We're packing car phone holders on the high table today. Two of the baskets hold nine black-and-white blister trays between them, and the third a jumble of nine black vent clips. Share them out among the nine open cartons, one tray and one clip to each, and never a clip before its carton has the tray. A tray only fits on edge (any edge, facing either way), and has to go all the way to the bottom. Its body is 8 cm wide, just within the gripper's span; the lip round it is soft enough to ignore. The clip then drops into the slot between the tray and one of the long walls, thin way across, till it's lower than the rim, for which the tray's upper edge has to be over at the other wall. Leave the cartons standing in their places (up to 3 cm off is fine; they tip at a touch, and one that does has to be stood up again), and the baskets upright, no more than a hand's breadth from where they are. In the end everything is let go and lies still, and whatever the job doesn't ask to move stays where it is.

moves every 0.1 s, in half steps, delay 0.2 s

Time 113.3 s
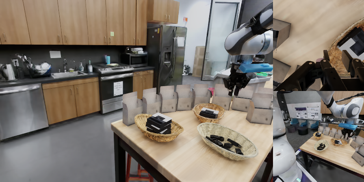C518 R625568434500600501401501483030e621468318

R377558384459454524500
R378560386460456526500
R381560391462458527500
R385558396463460529500
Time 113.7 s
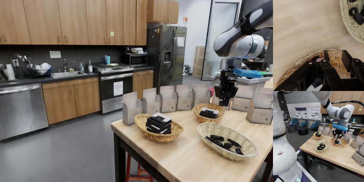C518 R604576416490597477410481461030e619468320

R401552408469464526500
R416546420472470524500
R440534439480478518500
R459526454484486513500
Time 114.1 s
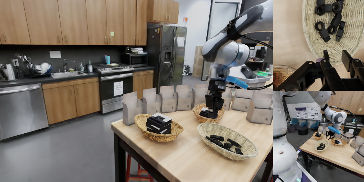C518 R585584401481588456426458448030e615470324

R481516474491492505500
R496508484
R502504492
R506502494
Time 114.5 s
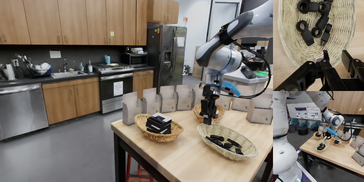C518 R580587397479584451431452446030e613471326

R504502495
R504502495
R504502495
R505502497
R505502497
R505502497
R505502497
R505502497
R505502497
